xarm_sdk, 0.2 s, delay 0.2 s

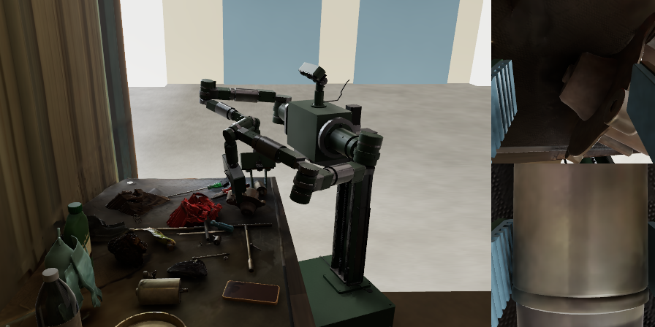R 253 -42 35, 8 41 -91, 98 -18 1, 52. L 436 188 115, -19 -29 -94, -3 -95 30, 50. Camera 947 1676 818, -32 -88 -34, -94 34 0
right.set_servo_cartesian([252.7, -41.8, 35.0, 179.6, -24.9, 80.1])
right.set_gripper_position(517)
left.set_servo_cartesian([436.4, 188.1, 114.5, 162.4, 10.2, -4.8])
left.set_gripper_position(494)

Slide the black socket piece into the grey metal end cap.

right.set_gripper_position(299)
left.set_servo_cartesian([465.9, 218.2, 107.9, 174.1, 12.0, 21.3])
left.set_gripper_position(499)
